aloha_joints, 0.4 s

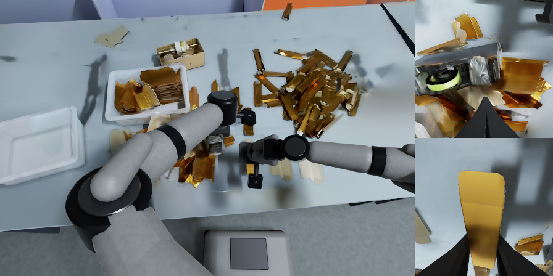R joints -54 14 -81 -88 -56 -9 -66, 419 69 45, 27 -1 -96, 6 100 0, 26. L joints -71 45 -79 -93 7 37 -60, 465 193 142, 0 0 -100, -100 -1 0, 0. Camera 147 223 757, 43 0 -90, 0 -100 0
[-1.247, 0.792, -1.380, -1.620, 0.121, 0.651, -1.056, 0.00, -0.950, 0.250, -1.419, -1.530, -0.975, -0.158, -1.154, 0.29]

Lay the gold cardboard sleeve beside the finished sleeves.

[-1.253, 0.795, -1.381, -1.623, 0.126, 0.651, -1.060, 0.00, -0.951, 0.251, -1.416, -1.524, -0.976, -0.164, -1.149, 0.27]
